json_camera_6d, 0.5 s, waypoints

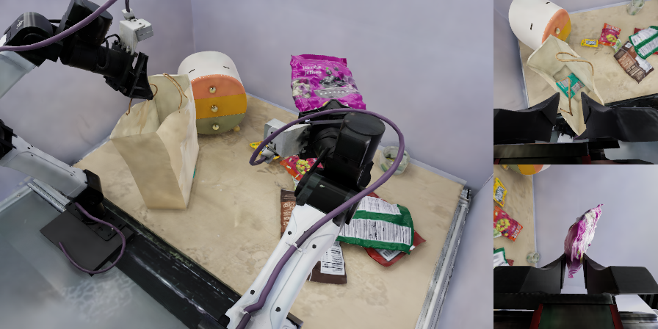R 161 -102 641, -17 -65 74, 4 -75 -66, 33. L -249 -184 788, 55 2 83, 70 53 -48, 44. Camera 819, 0 -68 -73
{"right": {"position": [0.161, -0.102, 0.641], "rotation": [-0.984, 0.085, -0.157, 0.040, -0.752, -0.658], "gripper": 0.033}, "left": {"position": [-0.249, -0.184, 0.788], "rotation": [0.449, -0.848, -0.280, 0.701, 0.529, -0.478], "gripper": 0.044}}

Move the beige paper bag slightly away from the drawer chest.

{"right": {"position": [0.161, -0.102, 0.641], "rotation": [-0.984, 0.085, -0.157, 0.040, -0.752, -0.658], "gripper": 0.022}, "left": {"position": [-0.245, -0.181, 0.794], "rotation": [0.460, -0.843, -0.280, 0.688, 0.538, -0.487], "gripper": 0.000}}
